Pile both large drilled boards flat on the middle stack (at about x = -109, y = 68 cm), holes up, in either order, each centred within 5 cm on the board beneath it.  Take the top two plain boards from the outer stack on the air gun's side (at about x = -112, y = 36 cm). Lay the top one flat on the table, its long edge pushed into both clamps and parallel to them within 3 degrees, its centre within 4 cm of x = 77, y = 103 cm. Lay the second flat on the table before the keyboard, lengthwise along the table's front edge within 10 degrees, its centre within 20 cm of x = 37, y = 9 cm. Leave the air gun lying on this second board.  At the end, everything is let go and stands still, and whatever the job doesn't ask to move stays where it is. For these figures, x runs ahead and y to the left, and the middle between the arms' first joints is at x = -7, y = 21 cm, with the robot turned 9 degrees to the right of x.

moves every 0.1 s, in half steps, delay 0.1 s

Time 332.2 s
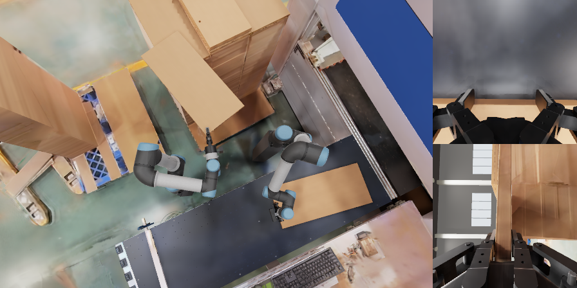C579 R481877348485500599501600500018 L610980210496600499474500597085

R521502472499498502490 L538504503
R518502473 L538504503
R518502473 L538504503
R518502473 L538502503
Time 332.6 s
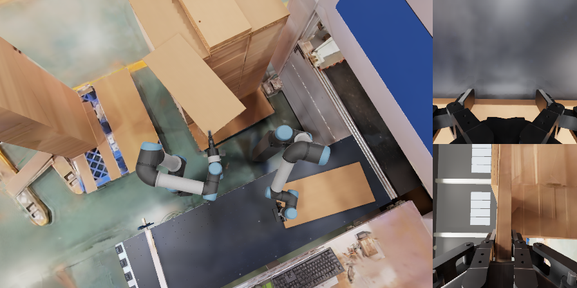C579 R485877344484501599502600499018 L616980210496600499473500596085

R519502471 L537502505503498499500
R519500471 L537504505
R518500473 L538504503501496498500
R518502473 L538504503
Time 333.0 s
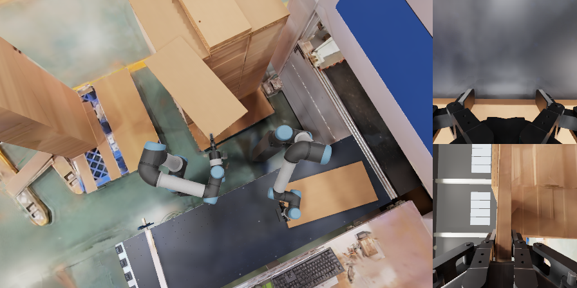C579 R488877338484501599501600499018 L621980210496600499472500596085

R518502473503498503490 L538504503
R518502473 L538502503
R518500473 L538502503
R516500472 L538502503502498501500
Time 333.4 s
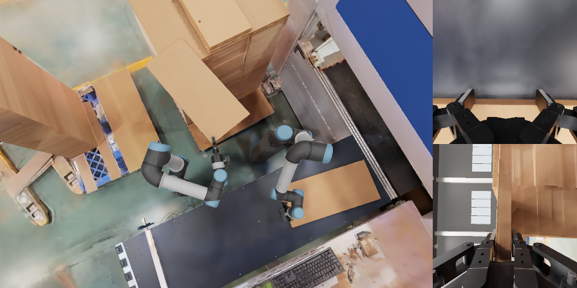C579 R491878334483501598501600500018 L627980211496600499471500596085

R519500471 L538502503
R519502471 L538504503
R519502471 L536504502501498498500
R517500470 L536504502
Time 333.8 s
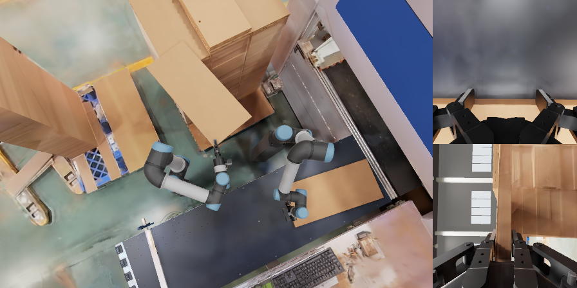C579 R494878328483501598501600500018 L633980211496600499471500596085

R516500472 L538504503
R516500472 L538504503501498498500
R518500473 L536504502
R519500471501498503490 L536506502
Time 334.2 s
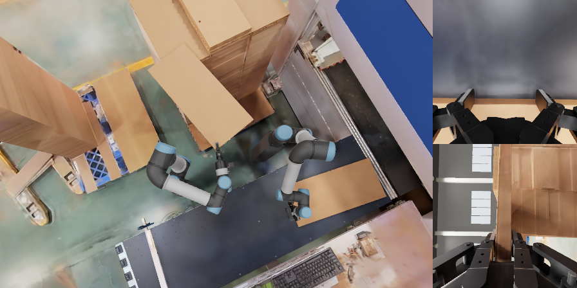C579 R497878323483501598501600499018 L639980211496600499470500595085

R518500473 L538506503501498498500
R516502472 L539506505
R516500472 L537506505503496499500
R517500470 L537506505
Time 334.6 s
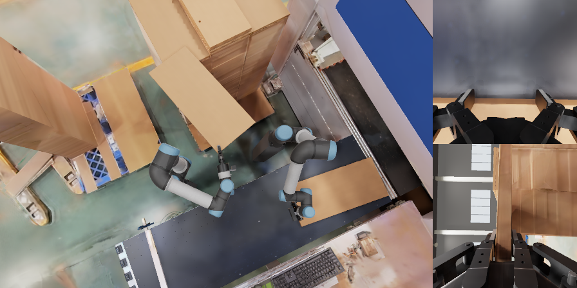C579 R500878319482501598502600499018 L644980212496600498469501595085

R517500470 L538506503
R516500472 L537506505
R516500472 L537508505
R516500472 L537508505501498498500
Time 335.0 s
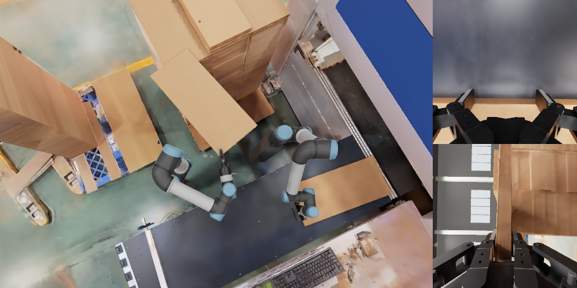C579 R503878314482501598502600499018 L650979212496600499468500595085

R517500470 L537508505
R517500470 L537506505
R517500470502498505490 L539508505503498499500
R516500472 L539508505
